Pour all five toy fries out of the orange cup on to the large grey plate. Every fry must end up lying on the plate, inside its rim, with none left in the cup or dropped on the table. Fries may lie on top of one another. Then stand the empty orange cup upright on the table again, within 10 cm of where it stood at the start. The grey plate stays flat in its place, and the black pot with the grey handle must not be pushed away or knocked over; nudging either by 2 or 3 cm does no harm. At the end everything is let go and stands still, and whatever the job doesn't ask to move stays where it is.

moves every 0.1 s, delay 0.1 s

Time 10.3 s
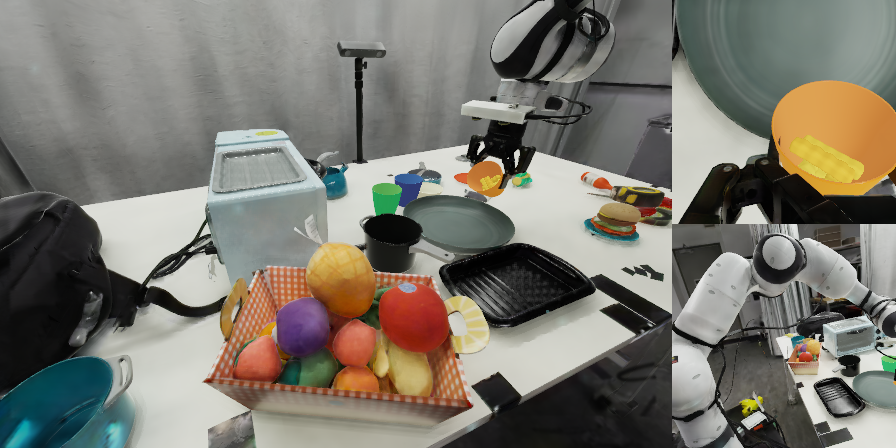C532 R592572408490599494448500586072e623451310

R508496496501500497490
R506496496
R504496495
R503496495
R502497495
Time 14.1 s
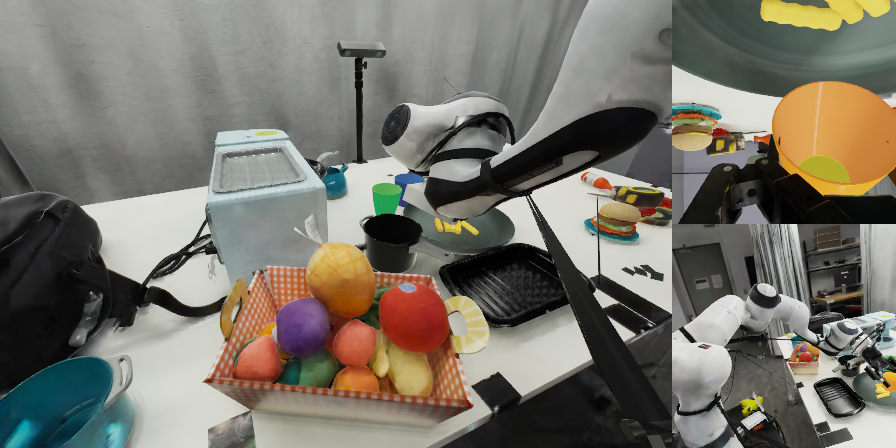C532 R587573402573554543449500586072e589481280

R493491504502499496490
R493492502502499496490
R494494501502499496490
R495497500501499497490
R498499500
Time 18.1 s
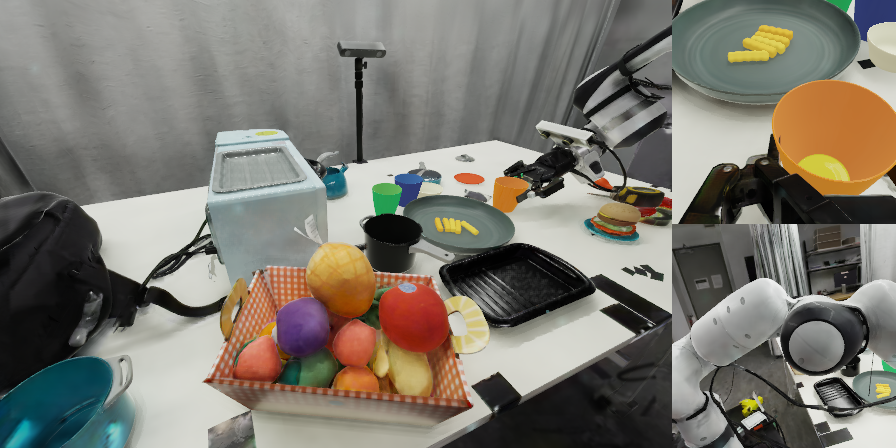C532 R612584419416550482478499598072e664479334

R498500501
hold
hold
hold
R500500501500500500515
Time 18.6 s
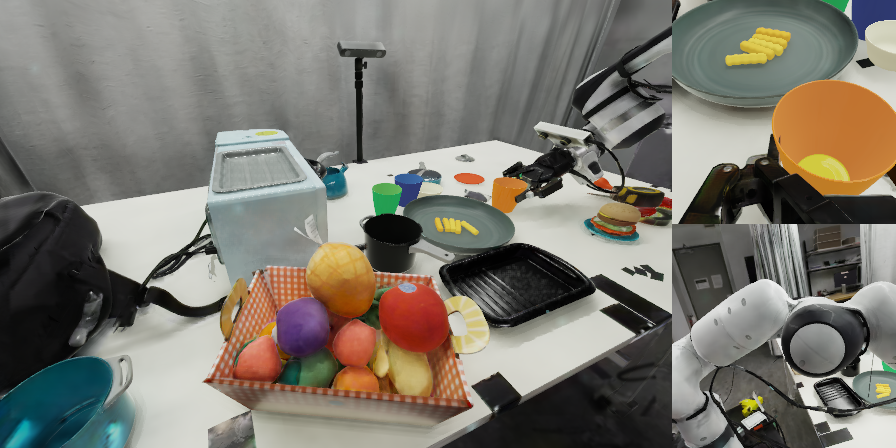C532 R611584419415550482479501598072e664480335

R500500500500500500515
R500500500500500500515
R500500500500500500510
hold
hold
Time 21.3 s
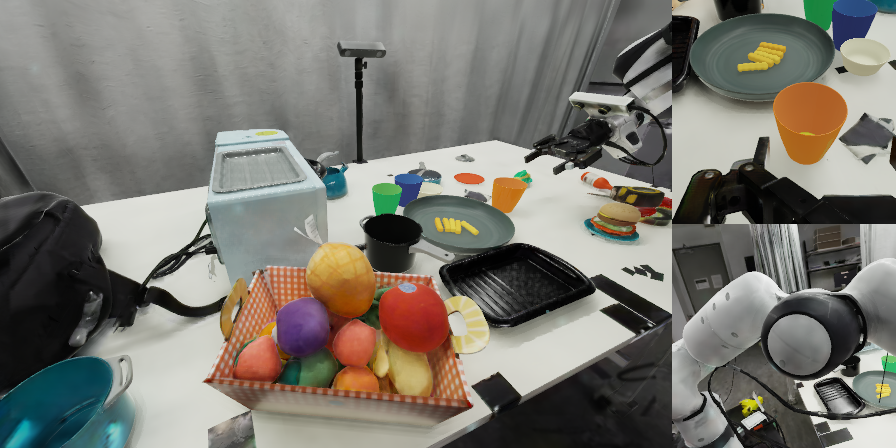C532 R630567424415549482480500598087e673475333

R501498497
R501499497
R500500498
hold
hold
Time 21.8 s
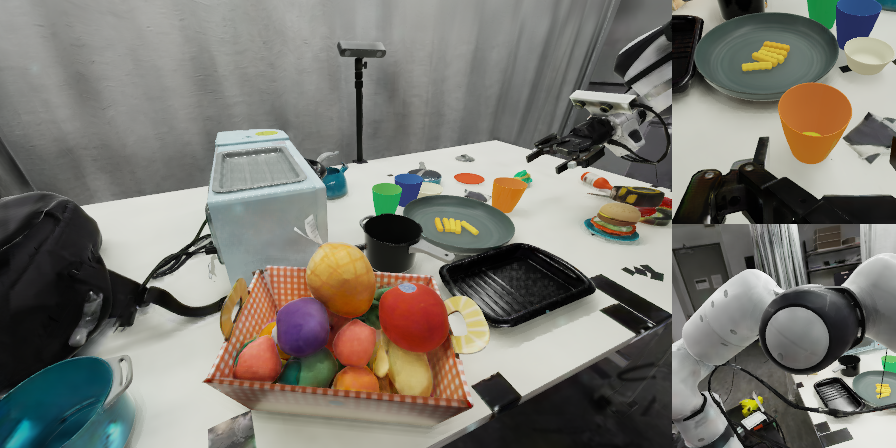C532 R630567423415550481479501598087e672473333

hold
hold
hold
hold
hold
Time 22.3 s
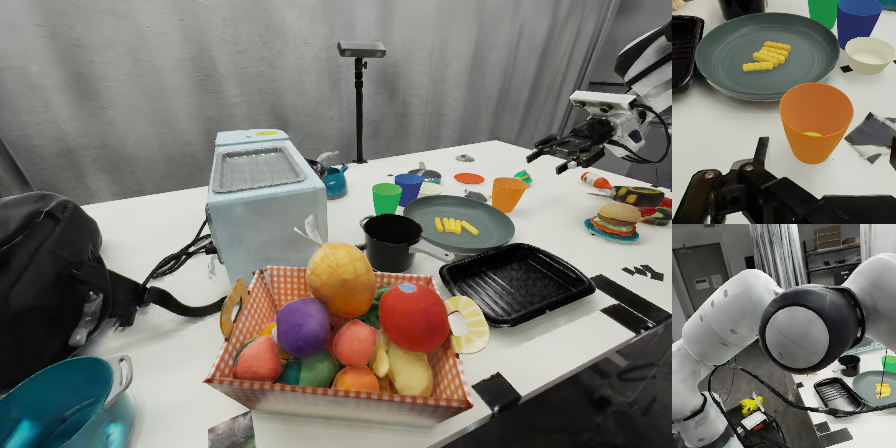C532 R630567423415550481479501598087e672473333

hold
hold
hold
hold
hold
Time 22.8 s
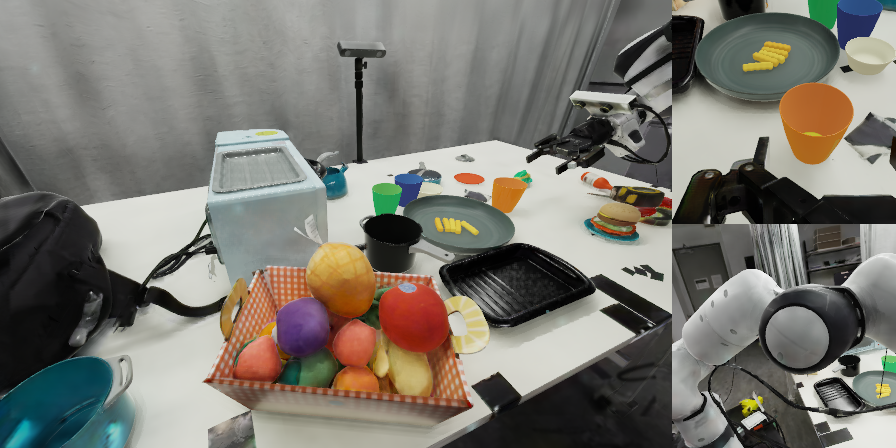C532 R630567423415550481479501598087e672473333

hold
hold
hold
hold
hold
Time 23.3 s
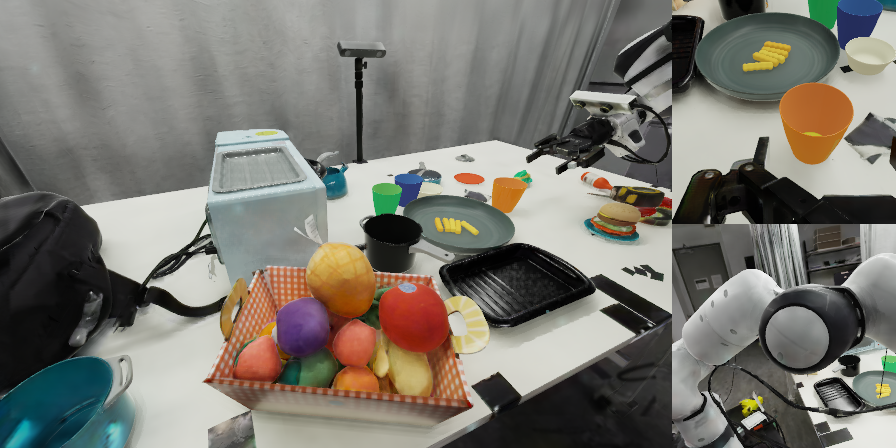C532 R630567423415550481479501598087e672473333

done
